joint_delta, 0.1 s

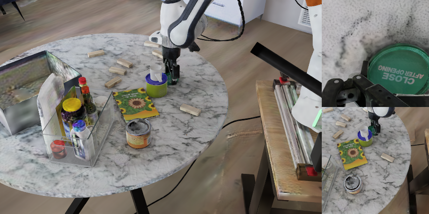R joints -28 31 4 -123 -1 155 -47, 514 -233 2, 0 0 -100, -38 92 0, 82. Camera 425 992 814, 8 -78 -62, -99 -10 -1

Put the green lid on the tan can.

R499491501498501493499460
